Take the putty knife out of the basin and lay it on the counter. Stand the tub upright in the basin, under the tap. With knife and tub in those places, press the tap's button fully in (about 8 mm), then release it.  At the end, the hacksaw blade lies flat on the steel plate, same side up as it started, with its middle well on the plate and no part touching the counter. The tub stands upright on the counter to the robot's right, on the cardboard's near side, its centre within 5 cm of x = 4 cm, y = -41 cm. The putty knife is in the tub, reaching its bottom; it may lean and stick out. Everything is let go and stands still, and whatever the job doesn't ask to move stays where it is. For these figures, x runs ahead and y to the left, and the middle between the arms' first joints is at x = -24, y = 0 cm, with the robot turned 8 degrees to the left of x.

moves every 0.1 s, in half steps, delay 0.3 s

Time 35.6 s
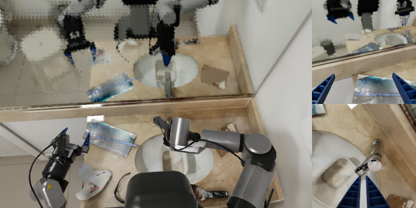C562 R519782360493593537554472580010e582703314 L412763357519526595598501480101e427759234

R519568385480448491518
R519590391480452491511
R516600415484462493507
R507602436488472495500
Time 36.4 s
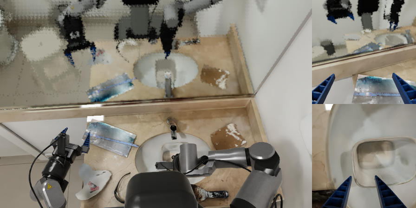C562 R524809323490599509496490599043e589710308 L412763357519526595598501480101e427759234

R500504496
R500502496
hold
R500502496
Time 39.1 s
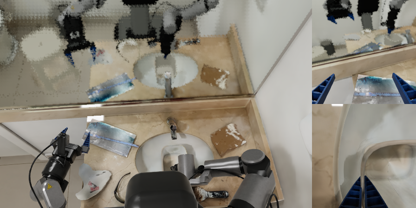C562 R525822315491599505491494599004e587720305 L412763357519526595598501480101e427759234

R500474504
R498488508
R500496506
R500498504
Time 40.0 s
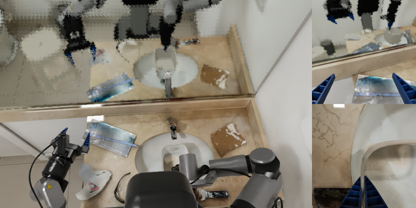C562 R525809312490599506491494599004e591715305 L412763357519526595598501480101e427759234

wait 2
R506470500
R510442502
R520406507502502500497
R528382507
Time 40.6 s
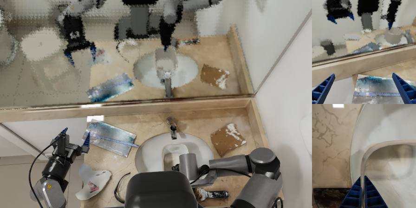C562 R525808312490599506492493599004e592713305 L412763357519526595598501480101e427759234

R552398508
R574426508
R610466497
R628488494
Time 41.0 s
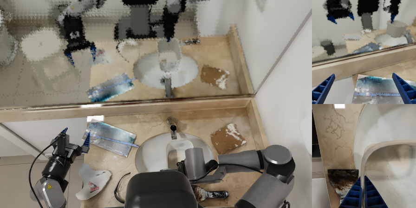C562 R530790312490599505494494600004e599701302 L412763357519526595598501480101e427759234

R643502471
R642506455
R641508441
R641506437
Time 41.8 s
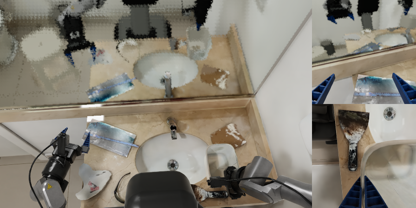C562 R578783303489599507491492599004e615667261 L412763357519526595598501480101e427759234

R587538474
R557554483
R518554489
R508542490
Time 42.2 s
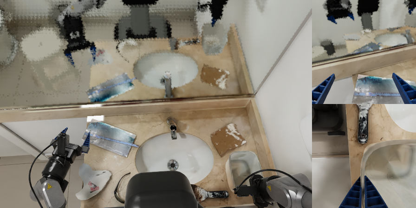C562 R602785296490599508493492599004e613659255 L412763357519526595598501480101e427759234

R500524492
R502510492
R500504494
R500504494
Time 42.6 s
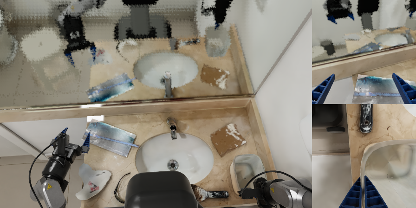C562 R607794295490599507493492599004e615664258 L412763357519526595598501480101e427759234

R500504494
R500502494
R500502496
hold
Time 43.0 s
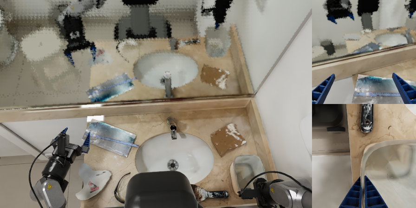C562 R607794295490599507493492599004e615665259 L412763357519526595598501480101e427759234

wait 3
R500500500500500500527
R500500500500500500527
R500500500500500500519
hold
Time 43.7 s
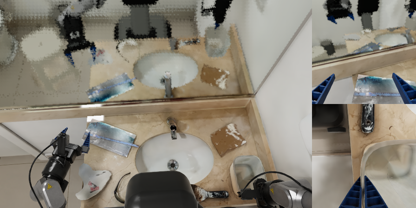C562 R607794294490599507493493599007e615665259 L412763357519526595598501480101e427759234

hold
hold
hold
R500472500
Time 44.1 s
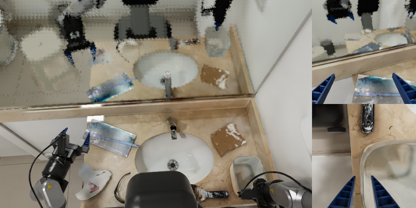C562 R607794294490599507493493599029e615664258 L412763357519526595598501480101e427759234

R502444500
R490428508500500502500
R475428511
R437454517500498508509
R405482517497502514509
R379500516493502520512
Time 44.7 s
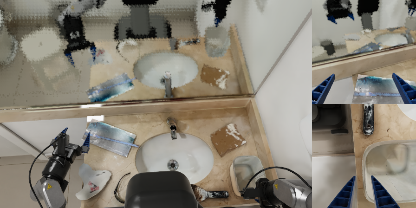C562 R605784293489599505494495600029e613659254 L412763357519526595598501480101e427759234

R367504516493500522508
R385524516495500518509
R406544512497498514506
R442570505496500510500
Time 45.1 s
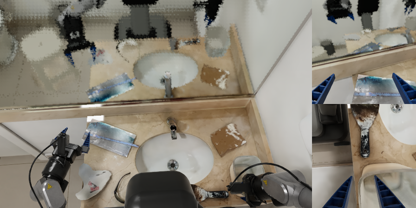C562 R586781296479598501497498600042e613660255 L412763357519526595598501480101e427759234

R470584501498500506500
R492572494
R496550494
R500524498
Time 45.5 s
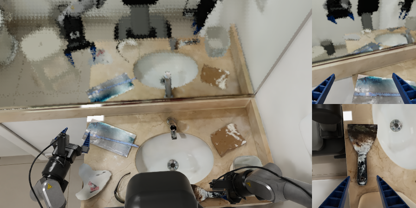C562 R570792298471596500496499600049e616671265 L412763357519526595598501480101e427759234

R500508498
hold
hold
hold
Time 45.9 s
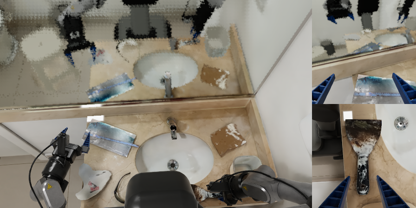C562 R570800298470595499496500600049e617680270 L412763357519526595598501480101e427759234

hold
R496524498498504500500
R494548496500506500500
R492560494500506500500
R492560490498506500500
R494548494
R498534496
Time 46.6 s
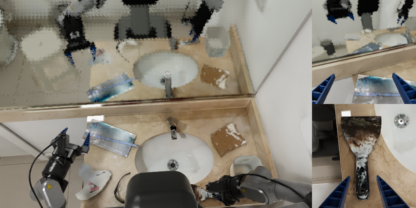C562 R569806298470595500499500600049e617684271 L412763357519526595598501480101e427759234

R500516500500500500460
R500504500500500500460
R500500500500500500464
R500500500500500500471
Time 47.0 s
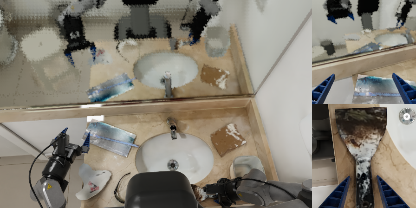C562 R568815297470595500501500600043e617691274 L412763357519526595598501480101e427759234

R500500500500500500471
R500500500500500500471
R496480500
R494458500
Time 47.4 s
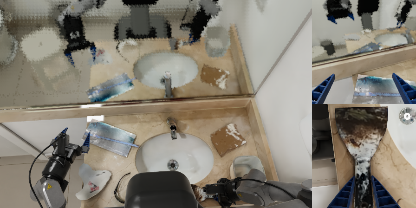C562 R568815297470595500501500600030e617691274 L412763357519526595598501480101e427759234

R492438506
R490432508
R490444508
R492460508
R496480508
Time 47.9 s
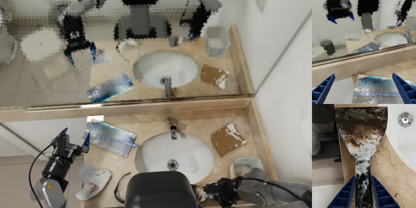C562 R567807296470595499502502600030e618686272 L412763357519526595598501480101e427759234

R500492508
R500496506
R500496506
R500496506
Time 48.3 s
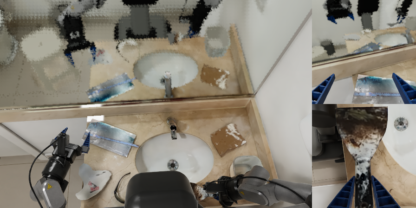C562 R566801296470595499502501600030e617681270 L412763357519526595598501480101e427759234

R500496506
R500498504
hold
hold
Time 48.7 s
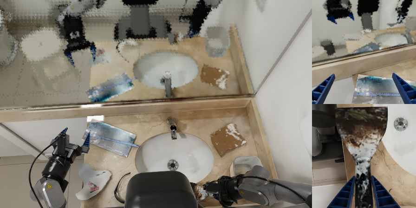C562 R566800296470595500502501600030e617680270 L412763357519526595598501480101e427759234

hold
R500486508498508496490
R499474514498516492490
R495452530497532488490
R496438536495542484490
R494424548497546482490
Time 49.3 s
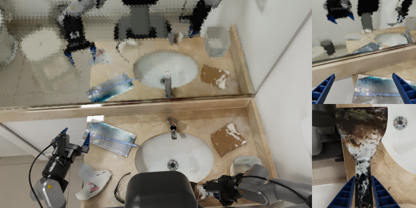C562 R566799297472596500505501600030e617679270 L412763357519526595598501480101e427759234

R492418550497548480490
R502424544497548482490
R510434534497548486490
R540456506496552490490
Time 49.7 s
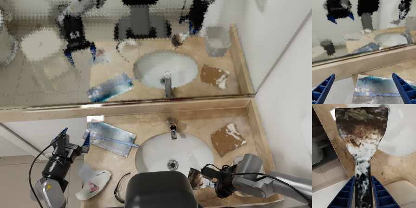C562 R567786304485599502536504593030e616675270 L412763357519526595598501480101e427759234

R564472489496554492490
R585482470494558494490
R588488460492560496490
R594488457492562494490
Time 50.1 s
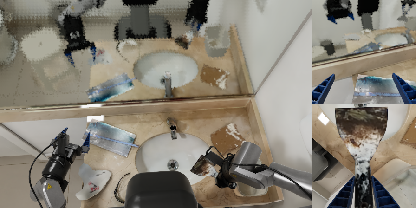C562 R572775308495600502566502575030e616671269 L412763357519526595598501480101e427759234

R592488460492562494490
R586490462492558494490
R580490464492552496490e479460475
R565500471492542496490e486474493
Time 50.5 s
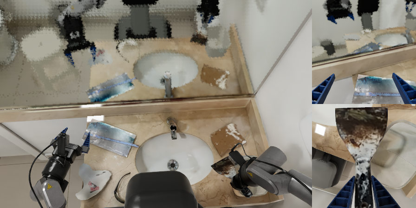C562 R589771301498600499590502543030e614661257 L412763357519526595598501480101e427759234

R557508475492532494490
R529540487484520497490
R514568495476512497490
R496576510468506500490
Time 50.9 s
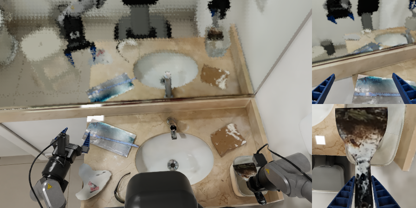C562 R603770295500600494599501513030e611657254 L412763357519526595598501480101e427759234

R495568518464504500490
R493556526466502500490
R493548526470502499490
R493542524480502501490
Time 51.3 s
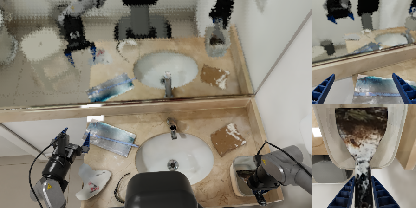C562 R607781295501597475600500506030e615670265 L412763357519526595598501480101e427759234

R495538518488500501490
R498520508494500498490
R498508500
hold
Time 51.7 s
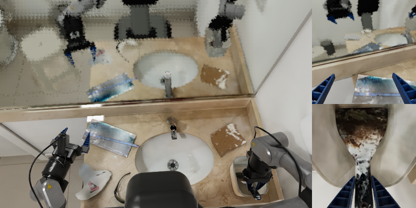C562 R606791299501591458600501505030e615688279 L412763357519526595598501480101e427759234

R500502498
hold
R500502498
R500502498
R500502498
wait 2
R500500498500500500523
R500500498500500500523
R500500500500500500519
hold
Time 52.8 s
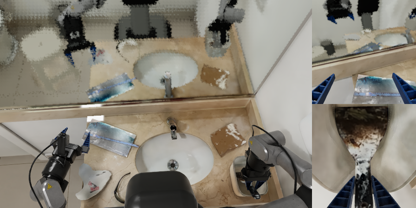C562 R606792300502590456600501505031e615691281 L412763357519526595598501480101e427759234

hold
hold
hold
R500478502
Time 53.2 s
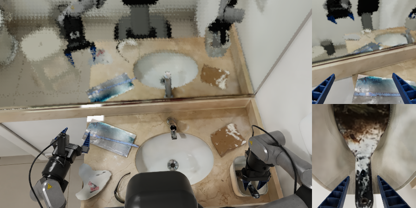C562 R606792300502590456600501505051e615691281 L412763357519526595598501480101e427759234

R498454506
R487426521506498502500
R475410529512494503500
R456422536520486503500
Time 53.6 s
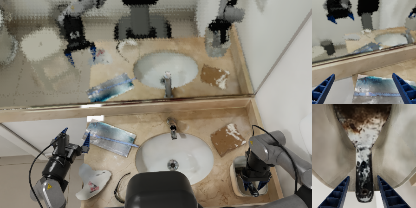C562 R606790299502589455600501505051e615689280 L412763357519526595598501480101e427759234

R440440539528480505500
R424450540532476506506
R422452542534476506506
R430460537530478507506
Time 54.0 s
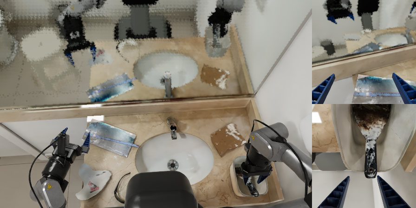C562 R599775304502593464599502511051e615680277 L412763357519526595598501480101e427759234

R443466531524482505500
R461474522516486501500
R471480515512490501500
R484490509508496502500
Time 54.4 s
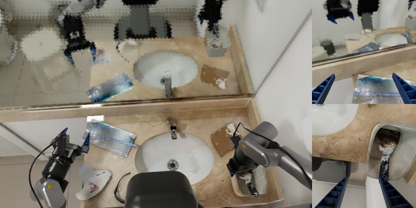C562 R585767311502599485596502527058e615674273 L412763357519526595598501480101e427759234

R496496506
R500498504
hold
hold
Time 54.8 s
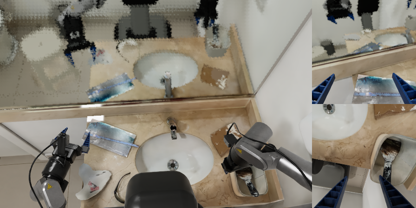C562 R580764314502600492595501532059e615673272 L412763357519526595598501480101e427759234

hold
hold
hold
hold
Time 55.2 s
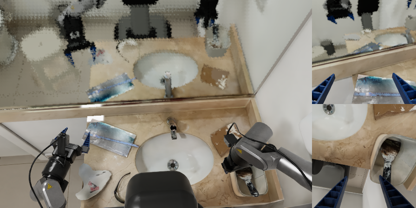C562 R580764314502600492595501532059e615673272 L412763357519526595598501480101e427759234

hold
hold
hold
hold
